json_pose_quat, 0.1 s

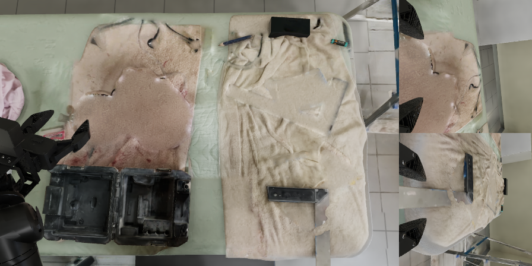R 48 -337 33, 90 -3 -43, -4 -100 -1, 63. L 477 340 143, 77 -23 -60, -27 -96 2, 92. Camera 302 -2 853, 17 2 -98, 0 -100 -2
{"right": {"position": [0.048, -0.337, 0.033], "rotation": [0.008, 0.844, -0.019, 0.536], "gripper": 0.063}, "left": {"position": [0.477, 0.340, 0.143], "rotation": [0.070, 0.886, -0.115, 0.443], "gripper": 0.092}}

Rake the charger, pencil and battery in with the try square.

{"right": {"position": [0.048, -0.333, 0.010], "rotation": [0.009, 0.842, -0.020, 0.539], "gripper": 0.058}}
